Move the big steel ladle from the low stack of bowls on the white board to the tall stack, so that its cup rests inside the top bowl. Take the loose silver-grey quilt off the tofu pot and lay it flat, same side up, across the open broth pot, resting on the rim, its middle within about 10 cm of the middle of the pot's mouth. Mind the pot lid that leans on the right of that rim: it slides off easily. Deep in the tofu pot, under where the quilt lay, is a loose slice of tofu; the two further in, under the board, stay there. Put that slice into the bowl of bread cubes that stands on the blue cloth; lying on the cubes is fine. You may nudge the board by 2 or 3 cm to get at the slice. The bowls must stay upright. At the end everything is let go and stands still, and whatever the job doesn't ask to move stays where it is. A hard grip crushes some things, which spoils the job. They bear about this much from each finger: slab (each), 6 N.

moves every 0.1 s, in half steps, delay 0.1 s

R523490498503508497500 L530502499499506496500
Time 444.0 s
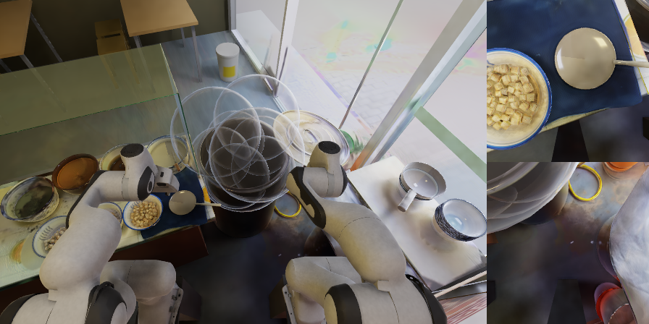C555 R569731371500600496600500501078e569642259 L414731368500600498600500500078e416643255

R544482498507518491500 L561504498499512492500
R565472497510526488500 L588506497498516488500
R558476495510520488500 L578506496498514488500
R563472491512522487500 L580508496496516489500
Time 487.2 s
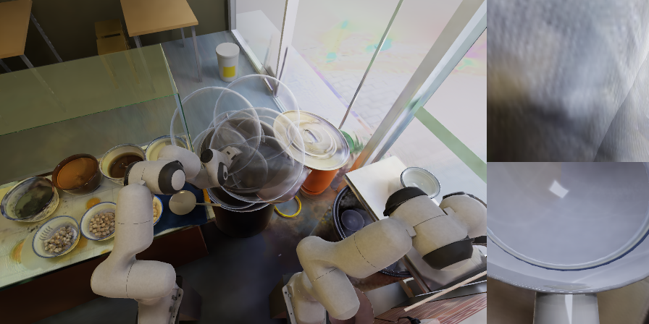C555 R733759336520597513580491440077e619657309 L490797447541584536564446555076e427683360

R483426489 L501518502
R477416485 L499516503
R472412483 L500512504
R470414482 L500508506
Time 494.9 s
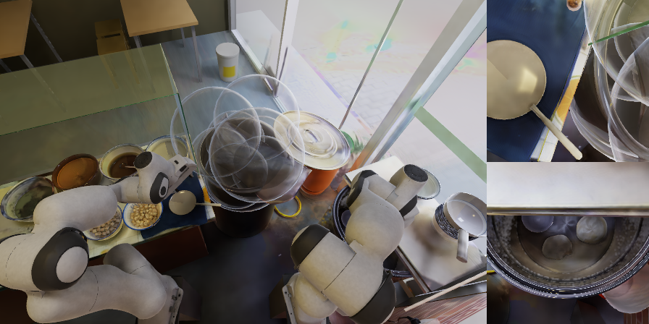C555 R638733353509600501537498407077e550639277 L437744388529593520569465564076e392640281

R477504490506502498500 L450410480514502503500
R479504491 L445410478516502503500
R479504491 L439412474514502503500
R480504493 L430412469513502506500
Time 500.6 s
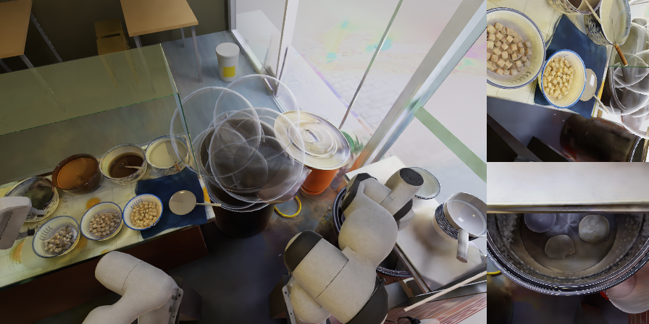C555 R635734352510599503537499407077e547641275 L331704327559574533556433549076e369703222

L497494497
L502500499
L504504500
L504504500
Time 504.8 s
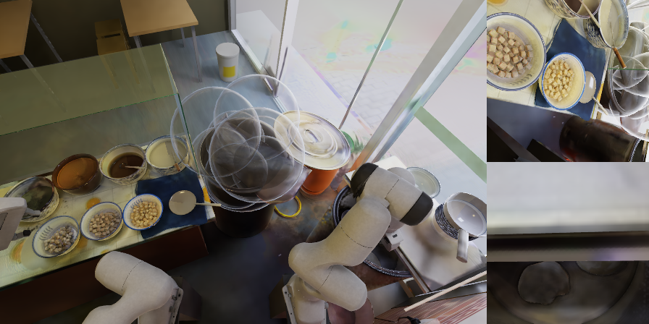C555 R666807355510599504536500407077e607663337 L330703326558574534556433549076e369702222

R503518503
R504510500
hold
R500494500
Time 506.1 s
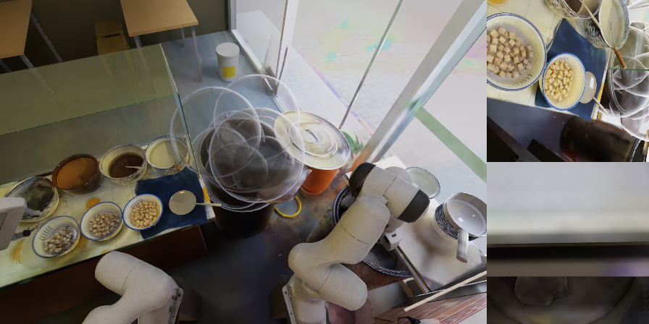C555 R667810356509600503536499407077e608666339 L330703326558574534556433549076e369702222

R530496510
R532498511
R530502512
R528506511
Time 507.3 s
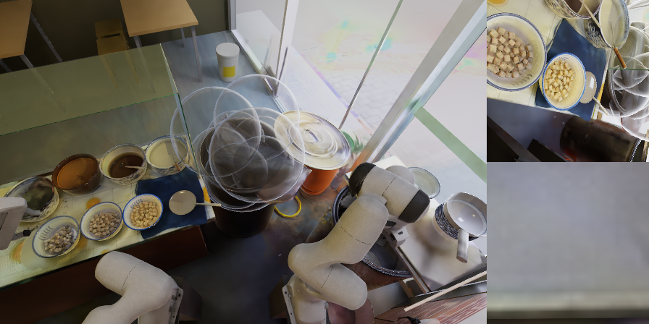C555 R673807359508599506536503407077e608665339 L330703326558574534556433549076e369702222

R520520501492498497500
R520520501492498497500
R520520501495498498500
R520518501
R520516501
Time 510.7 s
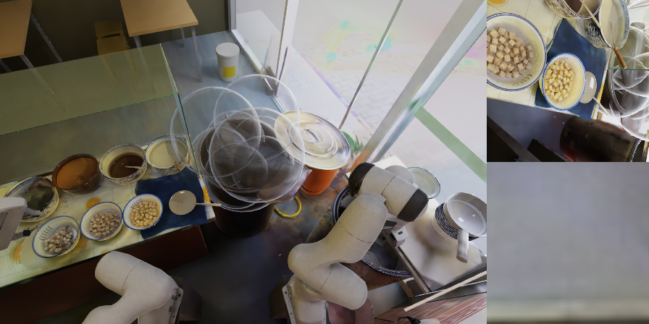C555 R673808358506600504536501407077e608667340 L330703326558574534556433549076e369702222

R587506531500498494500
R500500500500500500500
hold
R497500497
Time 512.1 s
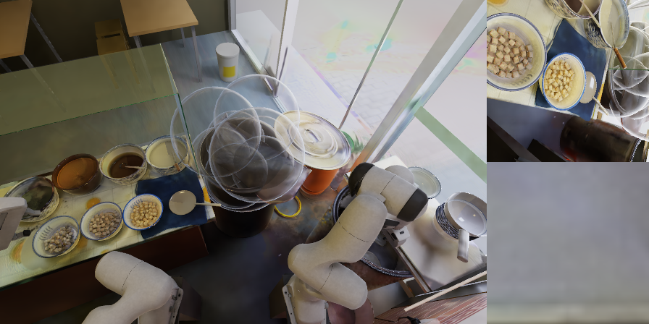C555 R674809359503600504536502407077e608667340 L330703326558574534556433549076e369702222

R533504509
R533504509
R533504509
R533504509
R533504509
R533504509
R533504509
R533504509
R533504509
R533504509
R533504509
R533504509
R554502518
R576504525
R576504525
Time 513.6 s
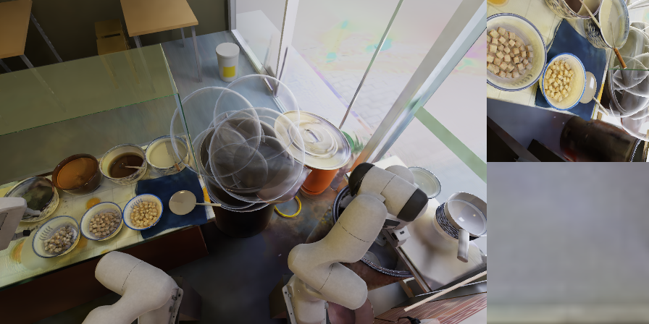C555 R675809359502600503536503407077e608667340 L330703326558574534556433549076e369702222

R571502524502500493500
R500500500500500500500
hold
hold
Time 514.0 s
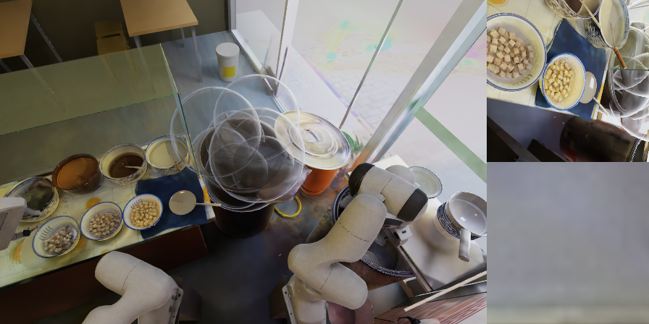C555 R676809360501600503536503407077e609668341 L330703326558574534556433549076e369702222

hold
R489500493500500496500
R479500491499500492500
R474502486500498489500
R472502487499500492500
R467500487502500493500
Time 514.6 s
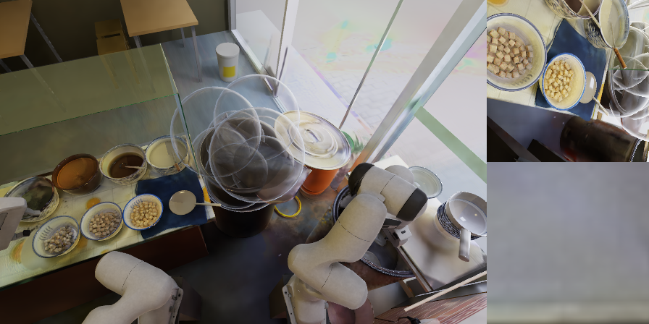C555 R675809359505600502536501407077e608668341 L330703326558574534556433549076e369702222

R465498487
R465496487502500495500
R463496486504500494500
R462494484504500494500
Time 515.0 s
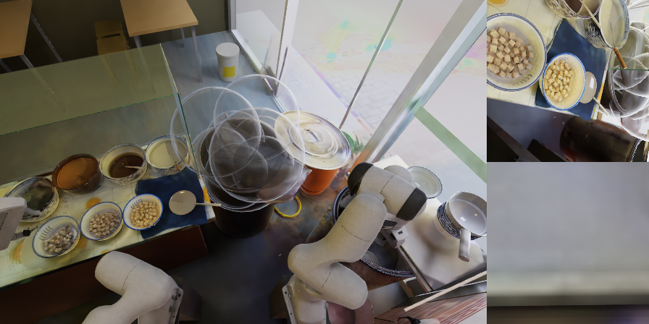C555 R673810358508600502536499407077e608668341 L330703326558574534556433549076e369702222

R465492486
R472490487
R479486489
R481486490
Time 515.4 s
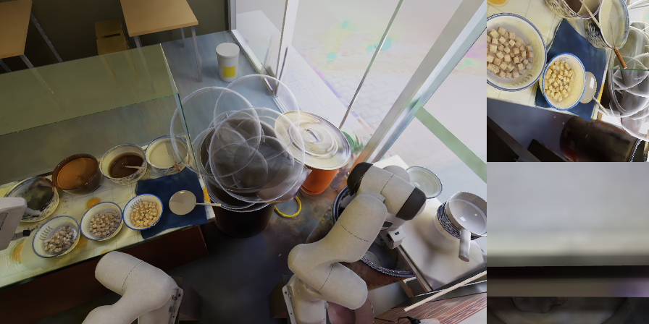C555 R671811358509600501536498407077e608668341 L330703326558574534556433549076e369702222

R481484490
R482484492
R482484492
R485484495
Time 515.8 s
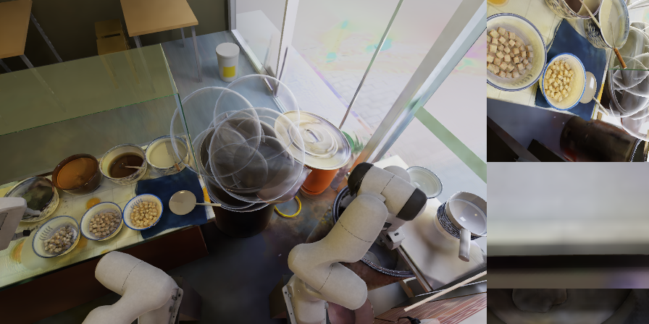C555 R670811357509600502536499407077e608667340 L330703326558574534556433549076e369702222

R490486497
R496490500
hold
hold
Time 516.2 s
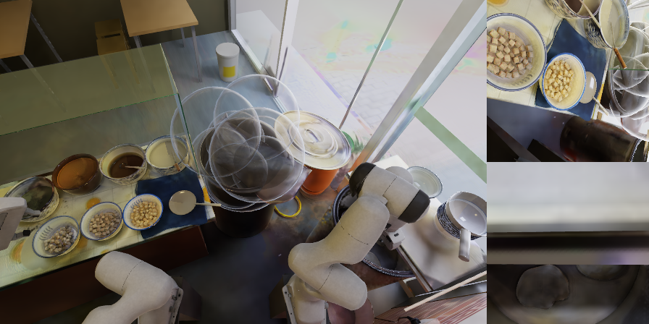C555 R669808356509599504536500407077e608665339 L330703326558574534556433549076e369702222

R501508502
R501508502
R503508501
R503508501
R503508501
R503508501
R503508501
R503508501
R519508506
R535506513
R545504517
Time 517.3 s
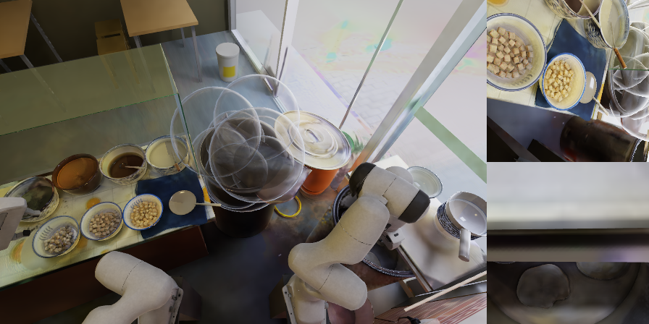C555 R669809357509599504536500407077e608665339 L330703326558574534556433549076e369702222

R548504518
R542504516
R533504513
R528504511
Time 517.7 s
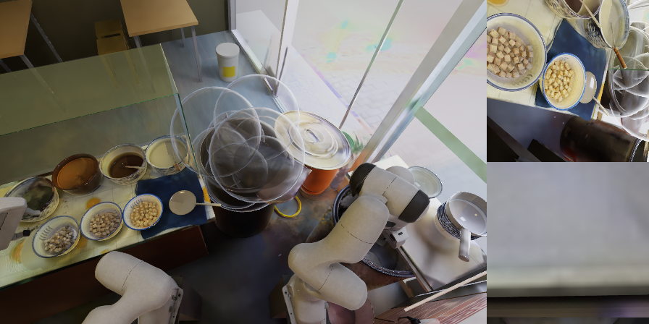C555 R675809359509599505535502406077e609667340 L330703326558574534556433549076e369702222

R526504512
R525502510
R528502511
R527500509
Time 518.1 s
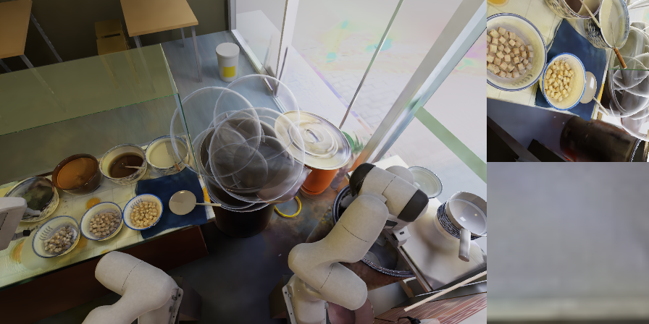C555 R676809359508600505536502407077e609668340 L330703326558574534556433549076e369702222

R527500509495498498500
R545500517495498498500
R562500523494498496500
R562500523496498495500
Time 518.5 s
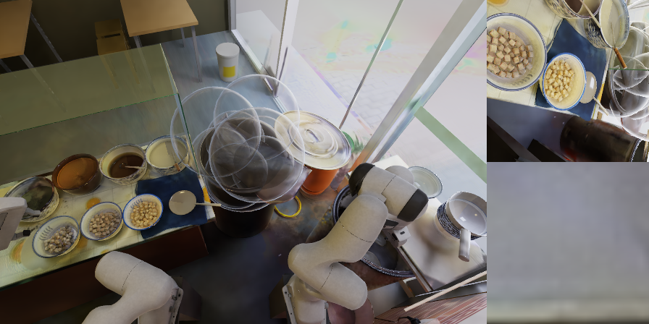C555 R676809359507600505536502407077e609668341 L330703326558574534556433549076e369702222

R562500523495498493500
R560500522496498491500
R559500520496498491500
R537500512496496491500
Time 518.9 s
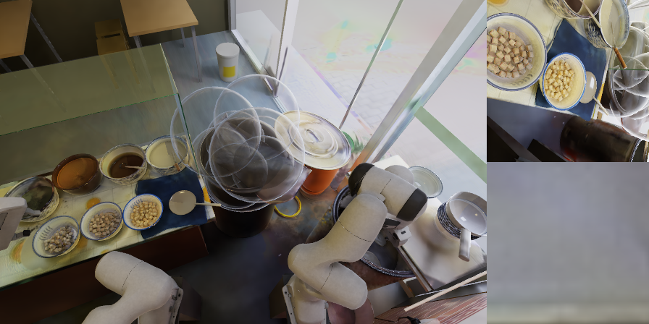C555 R677809360505600505535503406077e609668341 L330703326558574534556433549076e369702222

R519500504496496491500
R504500499496496491500
R504500499496496491500
R492498495497498493500
R484498491498498494500
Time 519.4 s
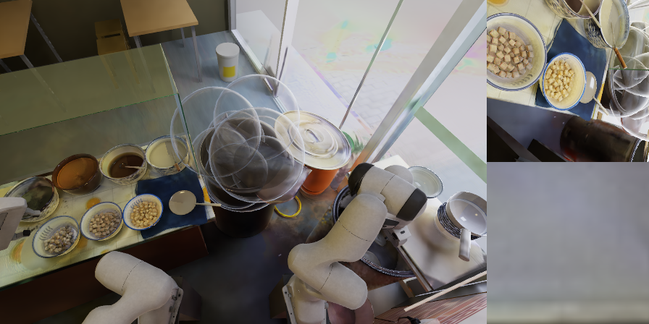C555 R677809360508600504536501407077e609669341 L330703326558574534556433549076e369702222

R478496487
R475496486
R476492488
R479488489
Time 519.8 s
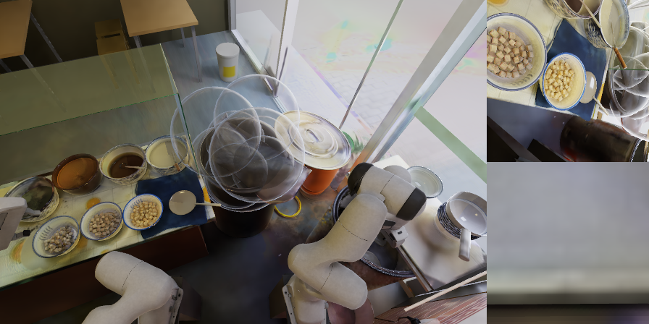C555 R674811359509600503536499407077e609669342 L330703326558574534556433549076e369702222

R479486489
R479482489
R484480491
R489478493
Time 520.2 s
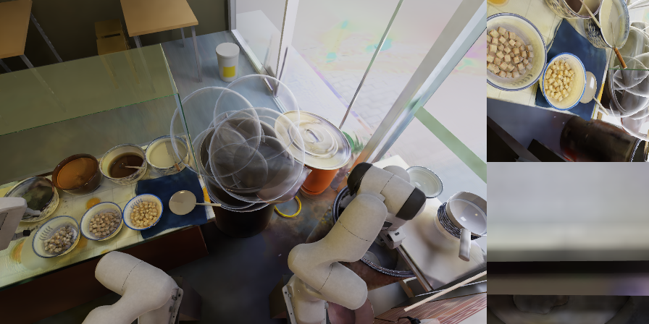C555 R671812357509600502536498407077e608669342 L330703326558574534556433549076e369702222

R494476496
R495476498
R495478498
R495482498
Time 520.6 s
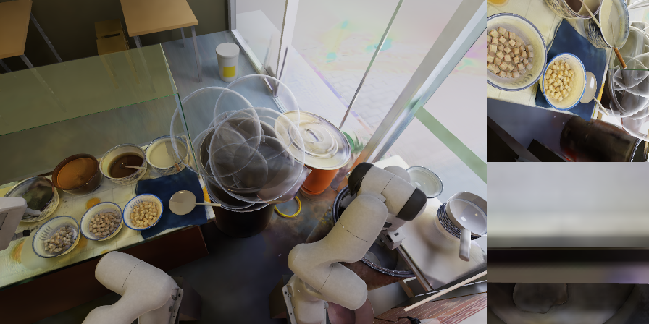C555 R671810357509600503536499407077e608667341 L330703326558574534556433549076e369702222

R495490498
hold
R500504500
R501508502
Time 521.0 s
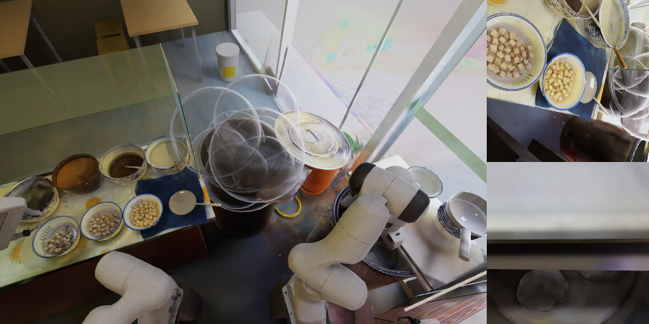C555 R670808357509599504536500407077e608665339 L330703326558574534556433549076e369702222

R503508501
R504508500
R504506500
R504506500
R504506500
R504506500
R504506500
R493532498495500504500
R483556496494498507500
R474576493492498512493
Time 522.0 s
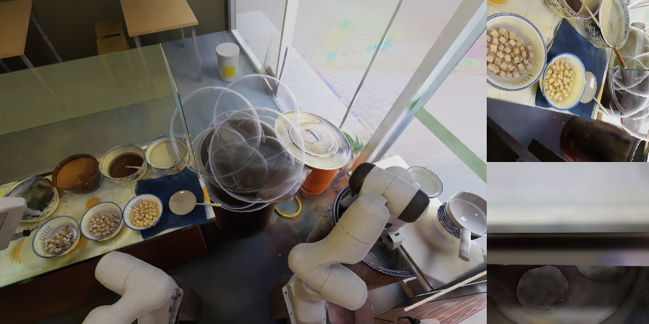C555 R669810356508600503537500407077e608667340 L330703326558574534556433549076e369702222

R469590497490496514493
R471596498492498514494
R474596499495498515500
R482598503501498515500
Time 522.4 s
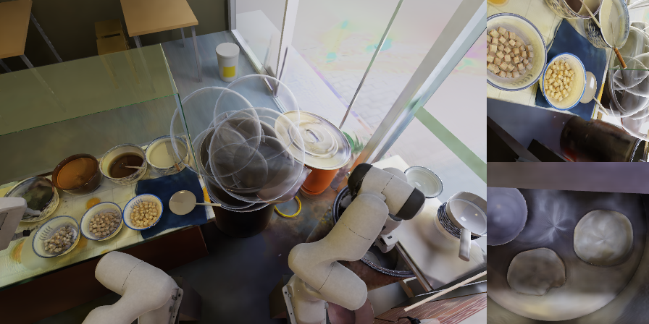C555 R663823354502600497539497408067e612675344 L330703326558574534556433549076e369702222

R489600504508498514500
R500574504510498509500
R505574502511498507500
R506578504511498507500
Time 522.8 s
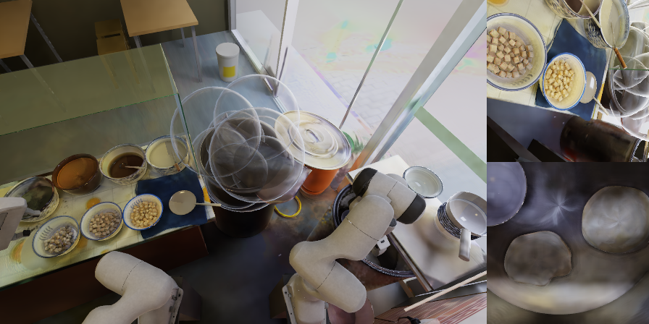C555 R660835353496600500540501409067e620684343 L330703326558574534556433549076e369702222

R505560507510500505500
R506570515513500506500
R508578521513500506500
R511588528517502504500
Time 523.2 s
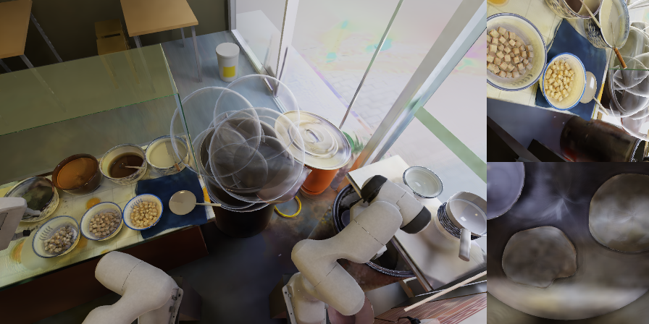C555 R659845354492600504541507409067e628693339 L330703326558574534556433549076e369702222

R516596530519502504500
R517600534520500503500
R518600536522496502500
R516594541523486500500
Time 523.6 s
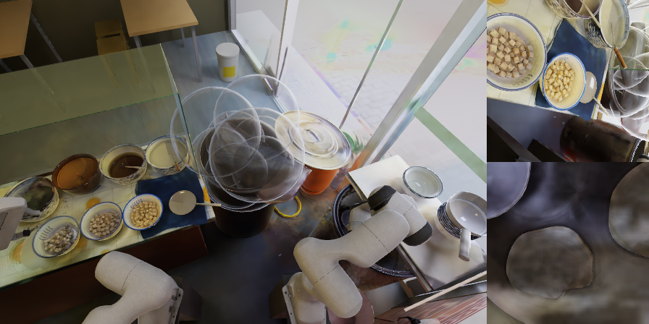C555 R659856357489599512541515410067e635703334 L330703326558574534556433549076e369702222

R511586547526476496500
R511582551528470494500
R510578554529466493500
R511572551528464494500
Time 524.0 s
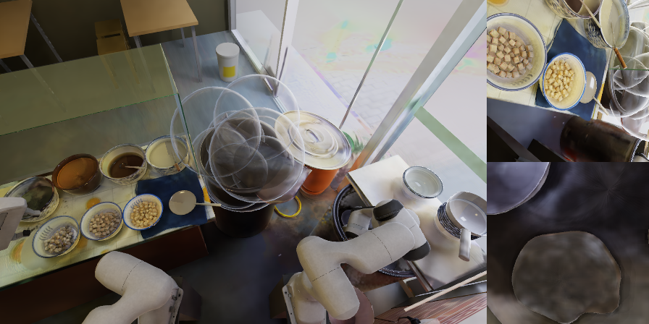C555 R658868362487597522550525417067e641717327 L330703326558574534556433549076e369702222

R511564547526464495500
R512548538519472495500
R509536540518470497500
R507526540517468500500
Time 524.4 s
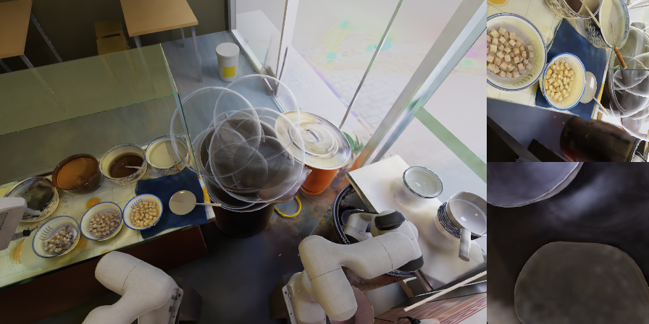C555 R657878367485594530564533430067e643728322 L330703326558574534556433549076e369702222

R506518538518466502500
R509512529513474501500
R507512525511476502500
R506512521511476502500
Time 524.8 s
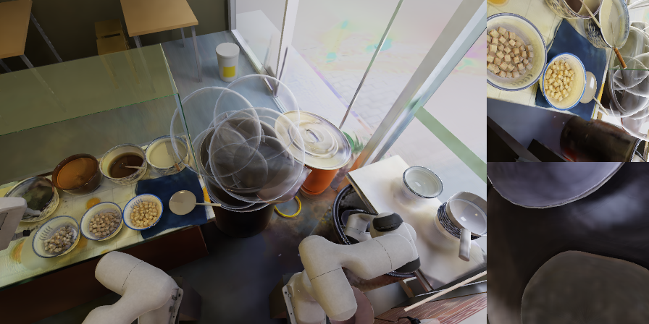C555 R657879371481592533570537439067e643731321 L330703326558574534556433549076e369702222

R503514520511476502500
R503516520511474500500
R503518518509474501500
R505514513507480502500
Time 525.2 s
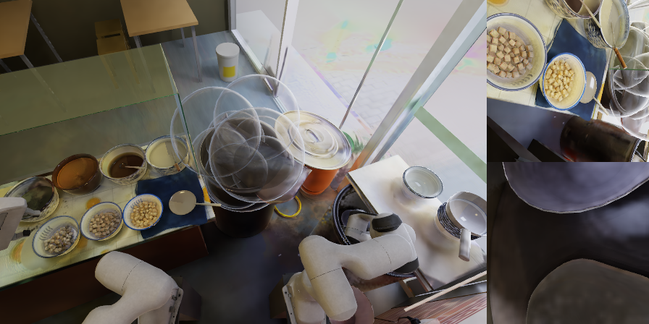C555 R656881374477591536575540448067e642733321 L330703326558574534556433549076e369702222

R506510511505486502500
R507508506503488501500
R508506503503490501500
R508504503502490499500
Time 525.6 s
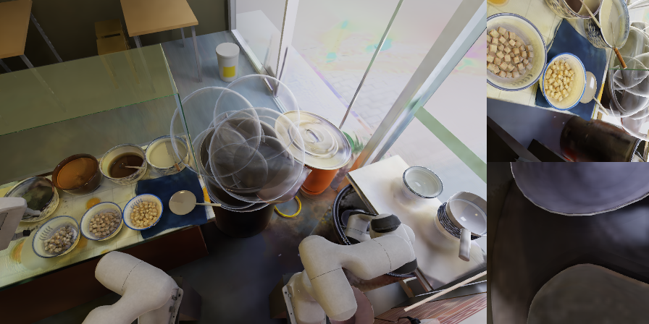C555 R656882375475590537577541451067e642735321 L330703326558574534556433549076e369702222

R505504502502490499500
R505504502500494500500
R503502501
hold
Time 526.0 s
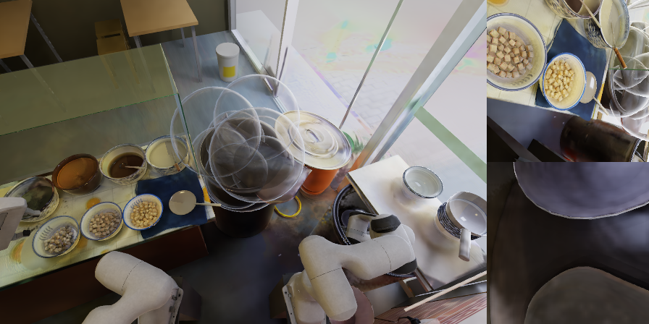C555 R657882375474589536579541455067e642735321 L330703326558574534556433549076e369702222

hold
hold
hold
R515508505493496494500
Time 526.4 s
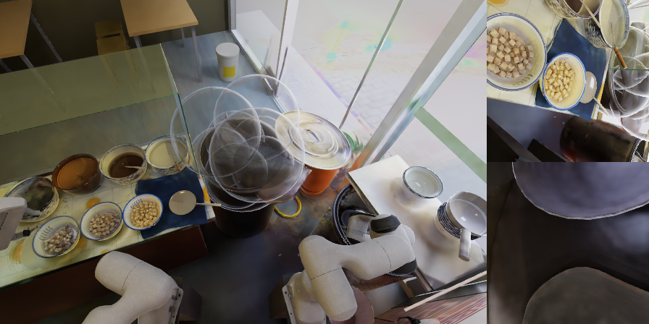C555 R657882375474589536579541455067e642735322 L330703326558574534556433549076e369702222

R529518508488490485500
R541524512483486479500
R545530517480484475500
R532524516486488480500
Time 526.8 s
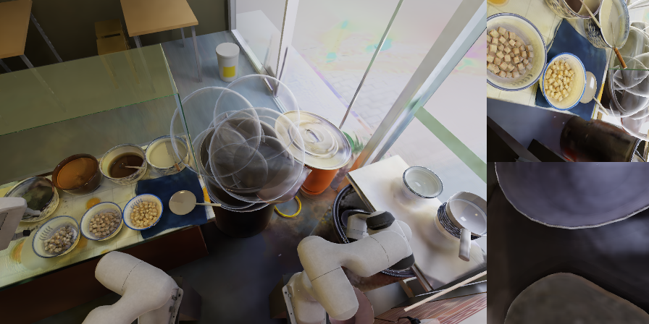C555 R662885375479593529584532457067e639737327 L330703326558574534556433549076e369702222

R530526512487490482500
R530526506489492483500
R529522498492494484500
R522524496496498489500
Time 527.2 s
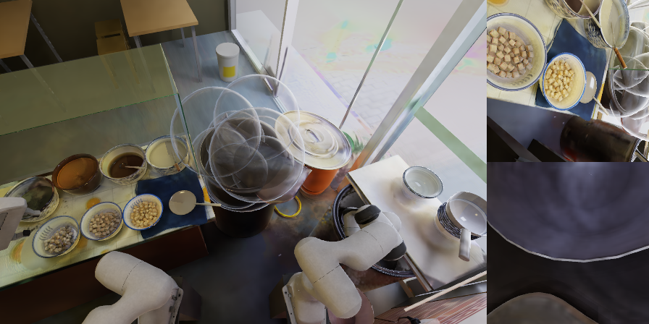C555 R665887378484596522588524460067e634739333 L330703326558574534556433549076e369702222

R514524497497500493500
R509520496
R509520496
R508518499
